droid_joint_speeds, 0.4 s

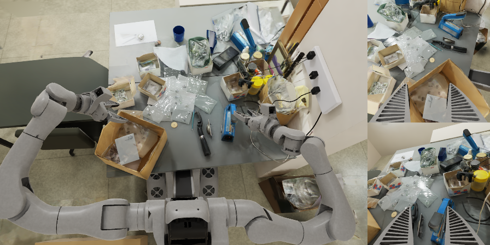R joints -140 -73 74 -128 128 -57 -29, 463 -298 316, 67 31 -67, 19 -95 -25, 71. L joints -96 75 167 -112 -58 49 -64, 446 283 386, 22 -44 -87, -88 -47 1, 83. Camera -12 19 1357, 38 -2 -92, -3 -100 1

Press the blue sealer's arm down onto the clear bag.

[0.00, 0.00, 0.00, 0.01, 0.00, 0.00, 0.00, 0.40, 0.00, 0.00, 0.00, 0.00, 0.00, 0.00, 0.00, 0.30]
